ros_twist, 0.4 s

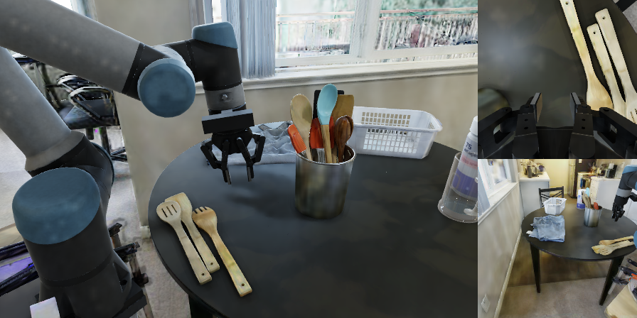R 328 -76 159, 6 -11 -99, -70 71 -12, 36. Camera -118 -486 506, 66 60 -45, 67 -75 -3

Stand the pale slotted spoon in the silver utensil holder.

twist: {linear: {x: -0.120, y: 0.174, z: -0.085}, angular: {x: -0.62, y: 0.31, z: 0.46}}
gripper: {position: 0.036}
